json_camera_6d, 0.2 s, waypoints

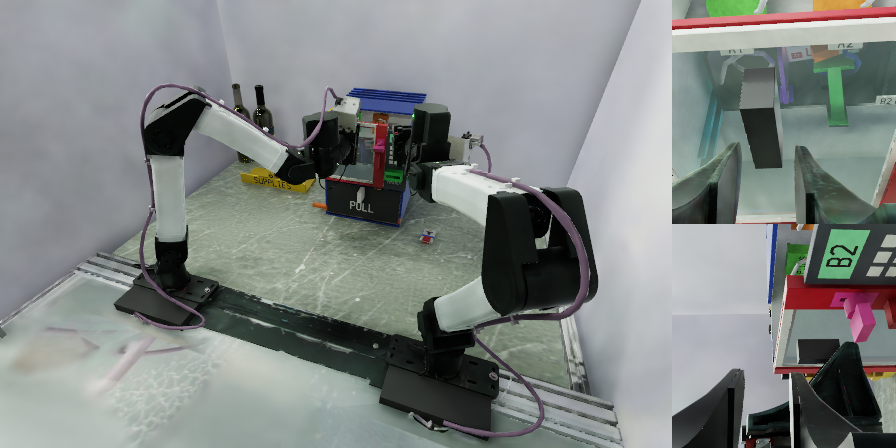R 141 -201 810, 10 -52 85, 6 86 52, 18. L 33 -205 941, 32 -56 76, 94 25 -22, 24. Camera 627, 0 -82 -58
{"right": {"position": [0.141, -0.201, 0.810], "rotation": [0.994, 0.004, -0.113, 0.055, 0.855, 0.515], "gripper": 0.018}, "left": {"position": [0.033, -0.205, 0.941], "rotation": [0.066, -0.792, -0.607, 0.944, 0.246, -0.218], "gripper": 0.024}}

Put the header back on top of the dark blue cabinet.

{"right": {"position": [0.141, -0.202, 0.810], "rotation": [0.993, 0.004, -0.114, 0.056, 0.855, 0.515], "gripper": 0.017}, "left": {"position": [0.035, -0.224, 0.927], "rotation": [-0.022, -0.777, -0.629, 0.948, 0.184, -0.259], "gripper": 0.023}}
